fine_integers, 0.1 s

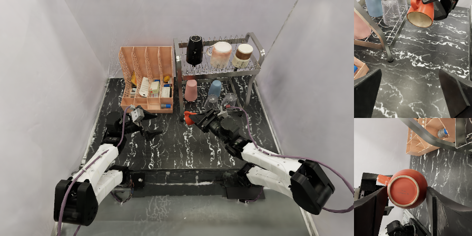R 261 -58 200, 79 59 -15, 9 -35 -93, 59. L 234 127 199, 34 -94 -8, -94 -34 2, 89. Camera -125 11 849, 51 2 -86, 0 -100 -3
26060,-5756,19967,-17364,5227,-9264,5934,23446,12664,19941,15351,-10509,14015,8860

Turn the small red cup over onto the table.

24270,-5446,21437,-15829,6155,-8205,1841,22633,8918,22387,13691,-11202,13710,8860
